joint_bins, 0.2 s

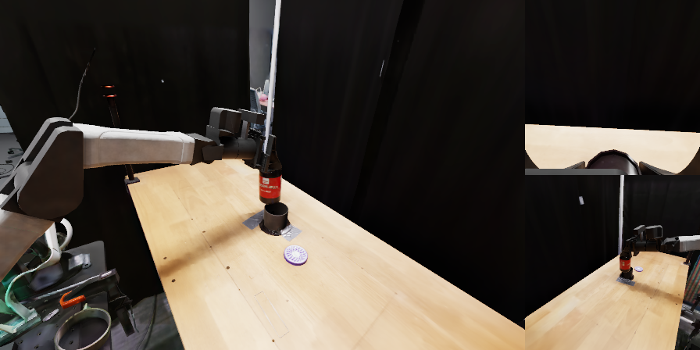R joints 16 138 123 2 11 -1, 675 158 203, 97 7 -22, 9 -99 6, 57. Camera 321 -329 480, 49 74 -47, 85 -53 5

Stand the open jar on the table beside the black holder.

135 131 131 129 127 128 56
